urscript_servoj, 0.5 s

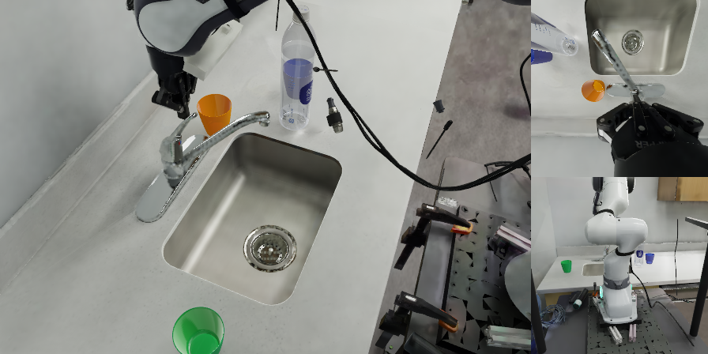R joints -7 36 5 -87 -4 123 0, 701 -36 168, -2 0 -100, 1 100 0, 1. Camera 319 475 733, 24 -58 -77, -92 -39 0
servoj([-0.1140, 0.6308, 0.0795, -1.5268, -0.0619, 2.1474, -0.0037])
rq_move(254)

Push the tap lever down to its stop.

servoj([-0.1191, 0.5154, 0.0797, -1.8234, -0.0573, 2.3373, 0.0084])
rq_move(255)
